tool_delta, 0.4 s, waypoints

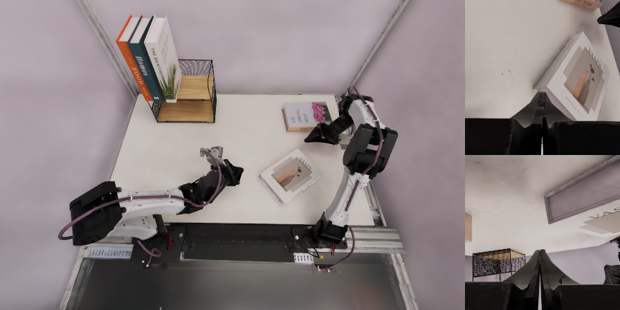R 329 758 506, -46 89 -7, -10 -13 -99, 0. L 25 717 349, 51 29 81, 74 -62 -24, 0. Camera 845, -1 87 50, 100 1 0

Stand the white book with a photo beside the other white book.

R517514498486504513500 L450517502493492488500
